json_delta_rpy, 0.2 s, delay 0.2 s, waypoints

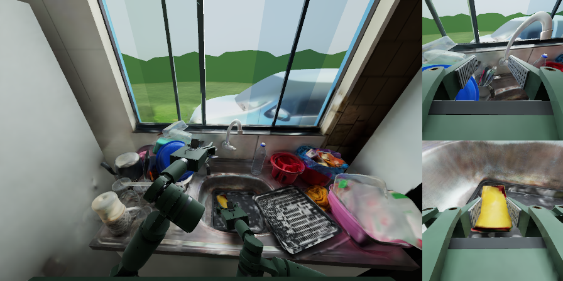R 543 -71 -57, 77 16 -62, 20 -98 0, 46. L 606 31 303, 93 -25 -27, -26 -97 0, 60. Base. Camera 104 0 631, 85 0 -53, 0 -100 0

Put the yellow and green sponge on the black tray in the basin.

{"right": {"position": {"x": 0.4, "y": 0.4, "z": -11.4}, "rotation": {"roll": -0.2, "pitch": 0.0, "yaw": 0.0}, "grip": 0.87}, "left": {"position": {"x": 0.5, "y": 0.3, "z": -0.2}, "grip": 0.70}, "base": {"forward": -0.1, "left": 0.0, "turn_left": 0.0}}
